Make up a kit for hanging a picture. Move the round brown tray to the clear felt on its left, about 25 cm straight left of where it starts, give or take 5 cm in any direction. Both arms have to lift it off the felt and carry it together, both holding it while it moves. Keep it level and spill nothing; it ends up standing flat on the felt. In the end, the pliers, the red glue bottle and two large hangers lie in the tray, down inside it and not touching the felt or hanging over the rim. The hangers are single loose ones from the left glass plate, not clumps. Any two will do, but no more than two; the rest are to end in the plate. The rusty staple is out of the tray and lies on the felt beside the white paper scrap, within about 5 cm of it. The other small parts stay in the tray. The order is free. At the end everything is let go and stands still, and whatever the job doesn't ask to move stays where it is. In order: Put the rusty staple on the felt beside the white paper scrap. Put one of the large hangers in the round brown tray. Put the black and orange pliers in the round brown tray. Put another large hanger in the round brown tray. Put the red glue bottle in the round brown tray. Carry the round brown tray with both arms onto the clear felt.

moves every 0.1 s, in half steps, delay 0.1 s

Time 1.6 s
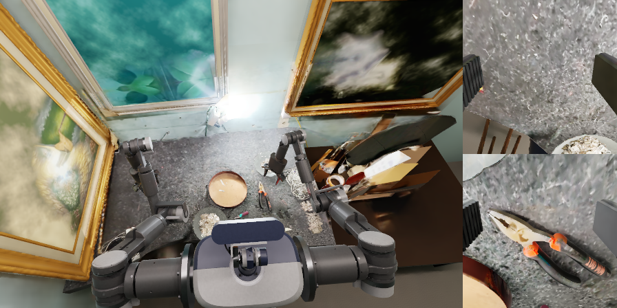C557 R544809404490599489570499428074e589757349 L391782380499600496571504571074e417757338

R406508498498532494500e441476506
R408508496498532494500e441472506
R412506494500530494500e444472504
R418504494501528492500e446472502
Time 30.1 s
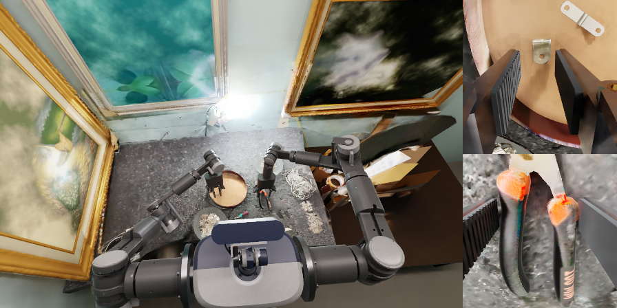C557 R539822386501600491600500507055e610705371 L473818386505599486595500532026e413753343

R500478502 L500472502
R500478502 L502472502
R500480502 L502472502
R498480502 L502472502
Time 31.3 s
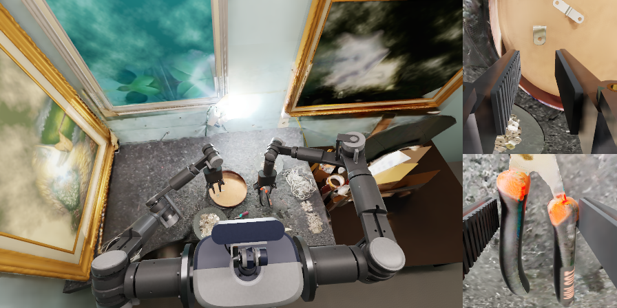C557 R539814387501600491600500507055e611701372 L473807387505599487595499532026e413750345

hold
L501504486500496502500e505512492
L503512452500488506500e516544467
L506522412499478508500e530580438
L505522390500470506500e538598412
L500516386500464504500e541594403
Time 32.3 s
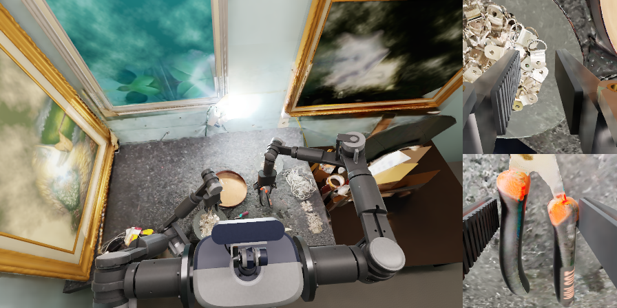C557 R539814387501600491600500507055e611701372 L471811358502599487577507563026e422772323

hold
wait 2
R475496514502506500500e482508501
R413488544508522505500e440530502
R347480562511540509500e394552497
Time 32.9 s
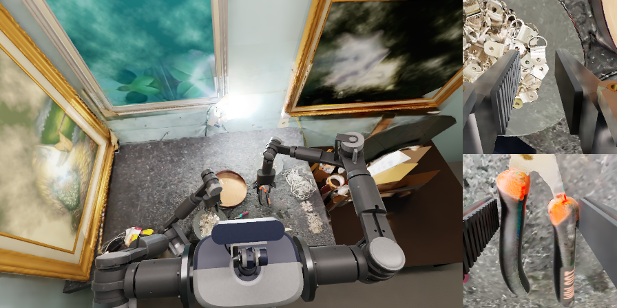C557 R532812392499600495600501499055e603704371 L471811358502599487577507563026e422772323

R316480548505554510500e363564485
R323488512495558512500e358564470
R359498480489552507500e378552466
R412504470490534503500e420532472
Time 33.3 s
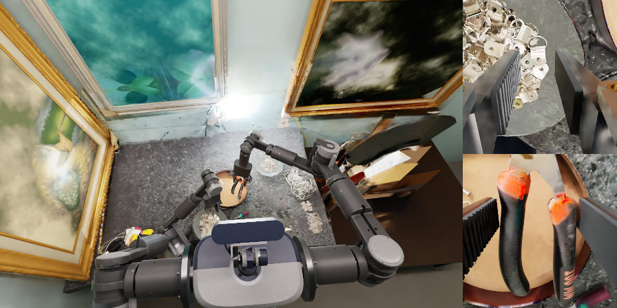C557 R499809399493600497590506457055e582714368 L471811358502599487577507563026e422772323

R461502479494510502500e467514488
R492500493
hold
hold
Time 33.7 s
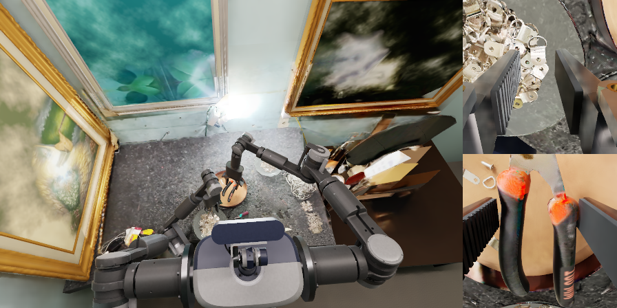C557 R494810396492600495588505453055e574717365 L471811358502599487577507563026e422773322

hold
R500512500 L502506498500500500495
R500522500 L502512498500498500495
R500514500 L500508498
R500514498 L500508496e477494512
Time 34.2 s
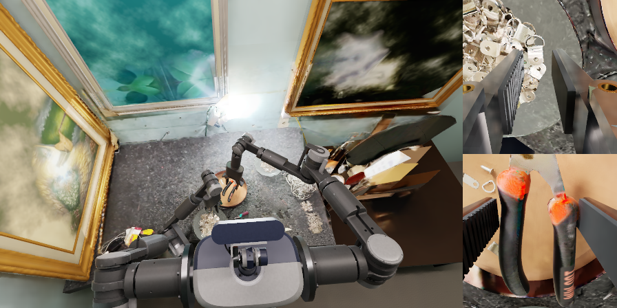C557 R494812396492600495588505453055e574718365 L471812358502599488577506564021e421773322

R500516500 L502512496e473494514
R500516500 L494510502
R500514500 L498508500
R500514500 L500510498
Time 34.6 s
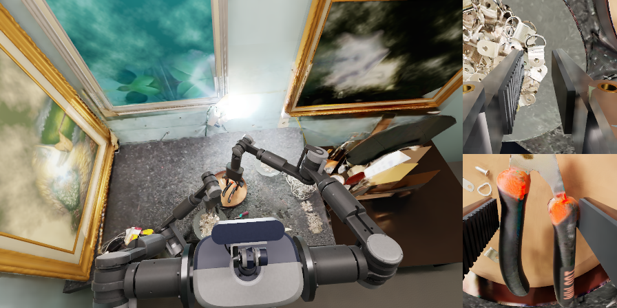C557 R494815397492600495588505453055e573719364 L472814357502599488577506564021e418773323

R500514500 L500510496
R500512500 L500508498e485496507
R500510498e502516496 L500506498e483494509
R500510498e502516496 L496506502
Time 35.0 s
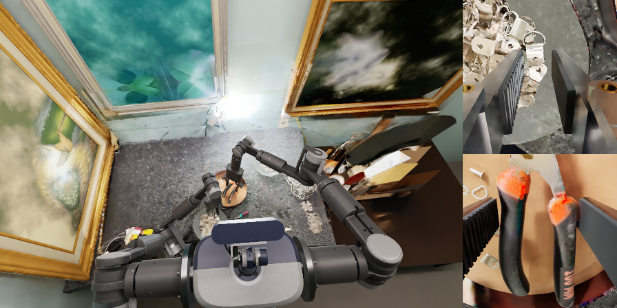C557 R495817397492600496588505453055e572721364 L472816357502599488577506564021e417773323

R498510498 L498506500
R500508500 L498506498
R500508500 L500504498
R500508500 L500504500
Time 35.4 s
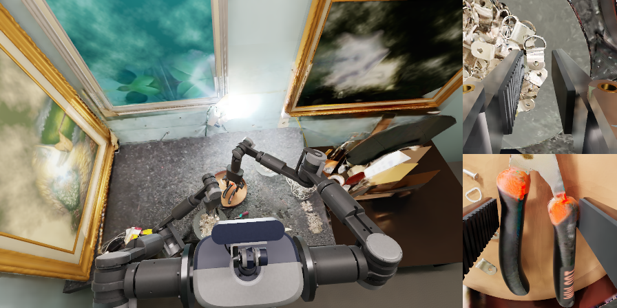C557 R495819397492600495588505453056e572723363 L472816357502599488577506564021e416773324

R500506498
L500504500
R500504500
R500506500 L500504498
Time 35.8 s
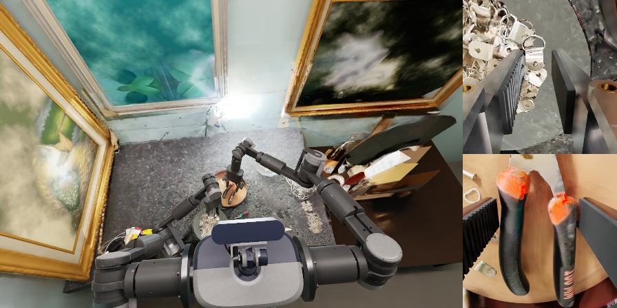C557 R494820397492600495588505453056e572723363 L472817357502599488577506564021e415773323

R500506500
R500504500 L498504498e492496505
R500504500e502514496 Le490496505
R500506500e502514496 L498504502
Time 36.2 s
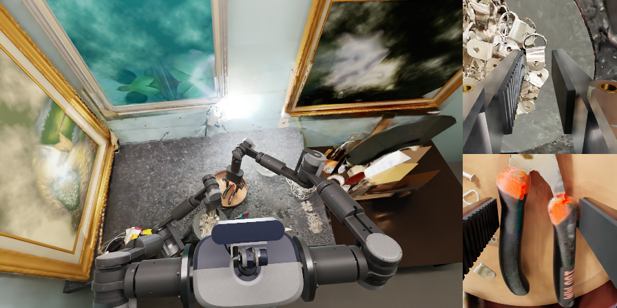C557 R495821397492600496588505453056e572724363 L472818356502599488577506564021e415773323

R496506496 L500504500
R500504498
R500504498 L500502500
R500504500 L500502500
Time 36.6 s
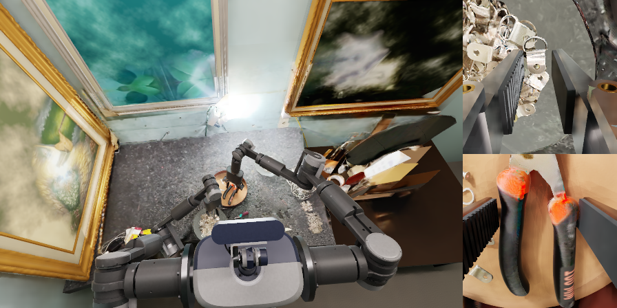C557 R494822397492600495588505453056e572725362 L472819356502599488576506564021e414773324

hold
hold
hold
hold
L498502500
L498504498
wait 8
R500500500500500500514 L500500500500498500495
